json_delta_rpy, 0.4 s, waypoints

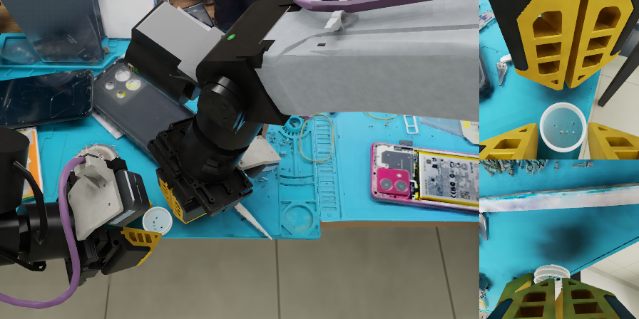R 195 83 35, -17 37 -91, -81 -58 -8, 1. L 180 123 18, 28 -79 -55, -94 -34 1, 31. Camera -9 19 537, 46 0 -89, -1 -100 0

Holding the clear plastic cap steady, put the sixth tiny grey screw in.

{"right": {"position": {"x": -2.9, "y": 10.1, "z": 19.8}, "rotation": {"roll": 3.5, "pitch": -0.7, "yaw": 0.7}, "grip": 0.00}, "left": {"position": {"x": 0.1, "y": 0.0, "z": 0.2}, "rotation": {"roll": 0.0, "pitch": -0.1, "yaw": 0.0}, "grip": 0.28}}
